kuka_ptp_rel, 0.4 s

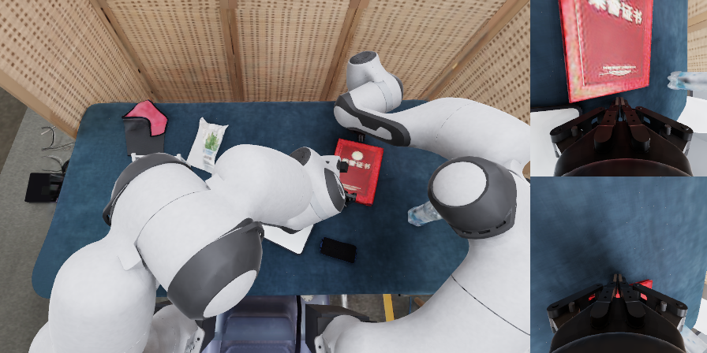R joints -31 58 39 -82 -55 109 -3, 665 -337 22, -18 -30 -94, -25 -91 34, 1. L joints -29 39 -21 -114 -65 163 -13, 407 -258 21, -8 -57 -82, -23 -79 57, 1. Camera 155 -5 857, 37 2 -93, 5 -100 0

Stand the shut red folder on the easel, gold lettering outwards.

R: PTP_REL {A1 -1.42, A2 -2.46, A3 0.35, A4 -4.71, A5 0.18, A6 1.46, A7 1.62}
R: GRIP(0.0)
L: PTP_REL {A1 -0.36, A2 0.26, A3 1.04, A4 1.26, A5 1.73, A6 -1.00, A7 -1.60}
L: GRIP(0.3)
